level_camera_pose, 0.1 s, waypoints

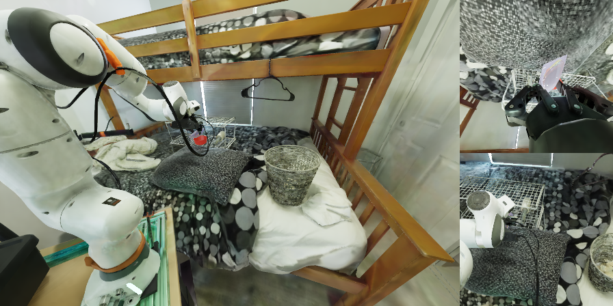R -236 303 847, 9 87 48, -98 0 19, 42. Camera 620, -2 48 88, 100 5 0
R441576462509587548402500519042

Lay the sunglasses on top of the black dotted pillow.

R437584458510586551402500520001
